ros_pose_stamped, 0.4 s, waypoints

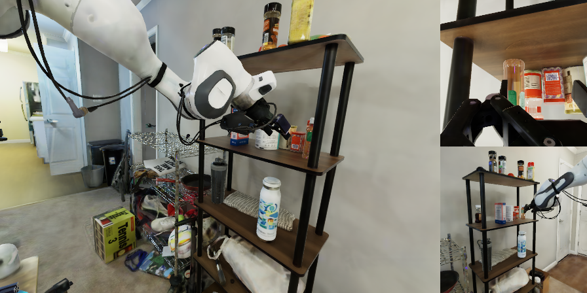R 757 -169 86, 76 -20 -61, 26 97 1, 72. Camera 217 -462 167, 67 71 -22, 73 -68 4
pose: {position: {x: 0.7574, y: -0.1695, z: 0.0858}, orientation: {x: 0.119, y: 0.891, z: -0.055, w: 0.436}}
gripper: {position: 0.0717}

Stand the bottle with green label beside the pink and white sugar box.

pose: {position: {x: 0.7975, y: -0.1825, z: 0.0895}, orientation: {x: 0.126, y: 0.885, z: -0.056, w: 0.445}}
gripper: {position: 0.0711}
